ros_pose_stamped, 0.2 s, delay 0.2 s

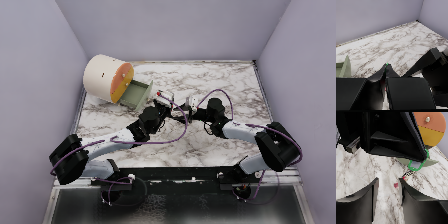R 258 2 188, 21 98 -6, 96 -20 20, 41. L 293 19 251, 87 -49 -1, -49 -87 0, 2. Camera -173 44 954, 50 -1 -87, -2 -100 0
right_pose: {position: {x: 0.2583, y: 0.0025, z: 0.1884}, orientation: {x: -0.517, y: -0.512, z: -0.575, w: 0.374}}
right_gripper: {position: 0.0407}
left_pose: {position: {x: 0.2927, y: 0.0193, z: 0.2515}, orientation: {x: 0.689, y: -0.179, z: 0.680, w: 0.176}}
left_gripper: {position: 0.0024}

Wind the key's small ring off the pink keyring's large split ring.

right_pose: {position: {x: 0.2926, y: -0.0135, z: 0.1949}, orientation: {x: -0.631, y: -0.354, z: -0.531, w: 0.441}}
right_gripper: {position: 0.0419}
left_pose: {position: {x: 0.2926, y: 0.0198, z: 0.2513}, orientation: {x: 0.690, y: -0.182, z: 0.679, w: 0.176}}
left_gripper: {position: 0.0000}
